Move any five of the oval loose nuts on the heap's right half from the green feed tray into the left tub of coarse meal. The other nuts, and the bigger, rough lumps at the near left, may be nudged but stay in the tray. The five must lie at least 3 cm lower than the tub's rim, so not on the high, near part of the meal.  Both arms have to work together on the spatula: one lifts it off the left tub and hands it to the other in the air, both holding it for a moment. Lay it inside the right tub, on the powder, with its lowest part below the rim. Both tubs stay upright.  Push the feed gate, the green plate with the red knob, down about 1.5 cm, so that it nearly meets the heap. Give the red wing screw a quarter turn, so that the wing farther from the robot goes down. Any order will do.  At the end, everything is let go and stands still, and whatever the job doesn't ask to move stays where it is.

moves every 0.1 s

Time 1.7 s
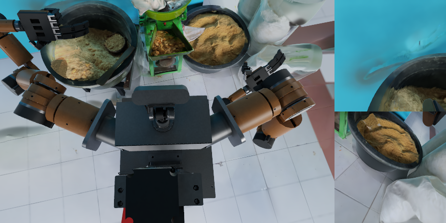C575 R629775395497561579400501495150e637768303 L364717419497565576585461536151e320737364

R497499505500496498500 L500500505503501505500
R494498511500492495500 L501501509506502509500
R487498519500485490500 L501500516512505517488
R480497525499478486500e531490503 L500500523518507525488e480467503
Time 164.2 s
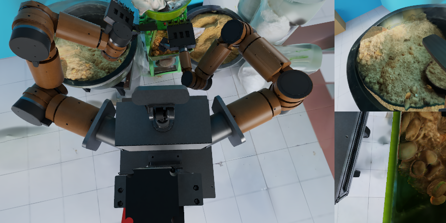C575 R499742414476596511453499412016e567681382 L433731422453588492459487590024e394634359

R498491497504492500500 L499500501500501501500
R496487494506488499500
R493484491507486498500
R493483491508489497500
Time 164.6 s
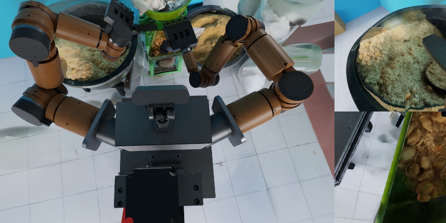C575 R497735410474595516472509404016e571675382 L433731422452588492460487590024e395634359

R491483490508491496500
R489484489508493494500 L506500492
R489484488508495494500 L513501483500501500500
R490486489506497495500 L517501478500504500500
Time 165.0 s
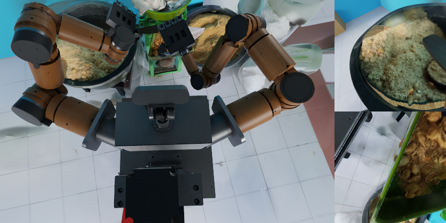C575 R493729406479595525482521404016e569670379 L436731418453588492460487591024e397634358

R491489491505497496500 L518501475500506500500
R495494495503498498500 L518501476500507500500
L518501477499508501500e509494483
R500501501e501507505 L516501480499508501500e508494483
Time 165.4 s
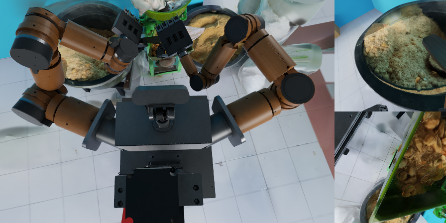C575 R491726404482594529485526405016e567668376 L445732407452588497471488595024e402632351

R500503501e502509506 L513500485500507500500
R500502500500500500513 L507501492500504500500
R500500499500500500513 L501500498
R500499499
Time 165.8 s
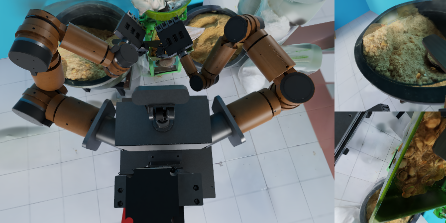C575 R491727404482594528485526405029e567669377 L448732404452588499476488596024e403631349

R500498499 Le503498493
Le503498493
hold
hold
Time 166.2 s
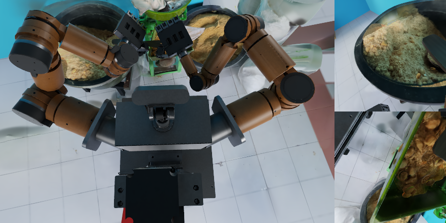C575 R491727403482594528485526405028e567669377 L448732404452588499476488596024e403631348

hold
hold
hold
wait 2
R501499500
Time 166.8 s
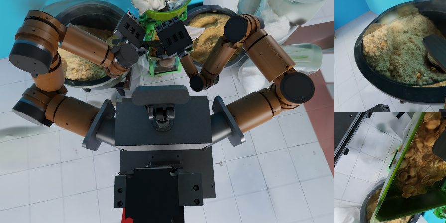C575 R491727403482594528485526405028e568669378 L448732404452588499476488596024e403631348

R503497499500500501500
R505497499500499503500
R507498499499499503500
R505500500 L499500502500499500500
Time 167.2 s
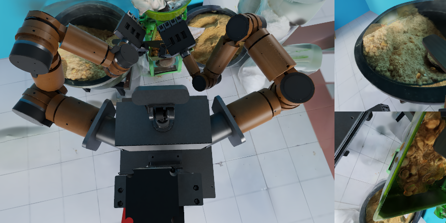C575 R493725403479594527485525404028e569669379 L448732404452588499476488596024e403631348

L497500505501497500500
L493500510501496500500
L489500513500495500500
L486499517500493499500
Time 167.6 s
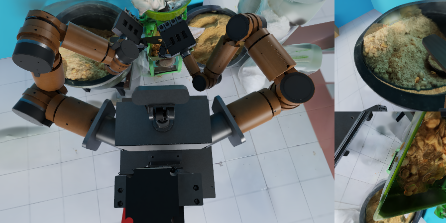C575 R493725403479594527485525404028e569669379 L445731408452588497470487595024e403631349

L484499520500493500500
R500503504499503503500 L483499522500494500500
R500507508499505506500 L483499524500494499500
R499511512499507508500e495527505 L482499526500496500500
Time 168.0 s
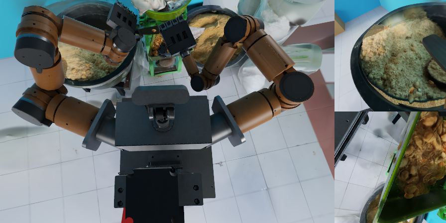C575 R493727405475593527480523405028e568672379 L437731417453588492461487591024e399632353

R499513515498508510500e494531505 L481499527
R499514515499508510500 L480499530e475504521
R499513515500508508500 L480499533500501500500e471506523
R499513515501506507500 L482500539500505500500
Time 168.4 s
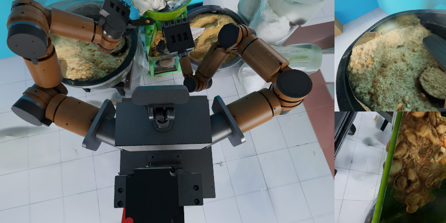C575 R492733413464588531464517408028e565686380 L427730433452588494463486592025e387634362

R498513515502504507500 L484498544500507500500
R498512516504502505500 L487499546499510499500
R498512516505501503500 L490500548500514499500
R499510513504501502500 L490501543500515499500
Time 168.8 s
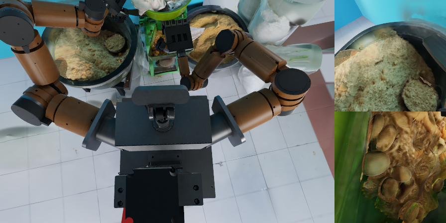C575 R491737419459584536460519410028e564694380 L422729451452588502478486597024e371638369

R499508511503500501500 L491502537499515500500
R499504506 L492503531500515500500
L492504526500515499500e463520511
L494505521500516499500
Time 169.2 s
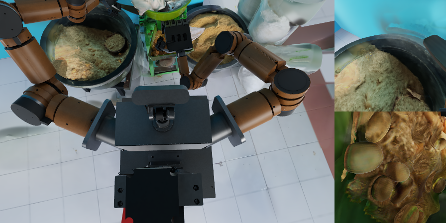C575 R491739422458582538459521411028e564697380 L419731466454588515507486599024e353646374

Re503506503 L495506518500516499500
Re503506503 L496507513499516500500
L497507510499515500500
L496508506500515500500
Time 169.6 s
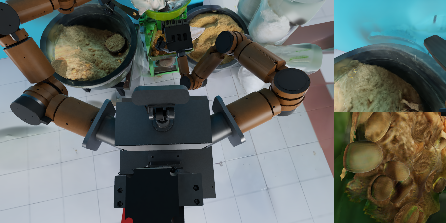C575 R491739422458582538459521411028e565697381 L418733471459588525529487595024e345652376

L496509501500516500500
L495509496500516500500
L493510492500515500500
L492510489500513499500
